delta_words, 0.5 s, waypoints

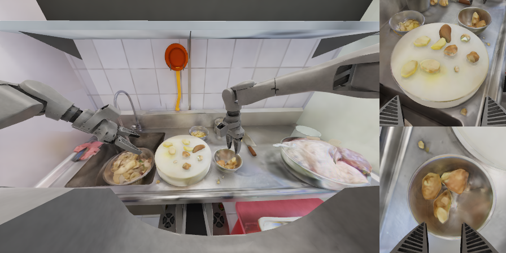R 259 469 459, 20 98 -4, -39 11 91, 51. L -256 358 392, 56 78 27, 43 0 -90, 119. Base. Camera 617, 0 55 84, 100 1 0

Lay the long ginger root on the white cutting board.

R right 2 down 58 near 11 tipaway 0 open 1 L right 0 tipaway 0 close 1 B500500500
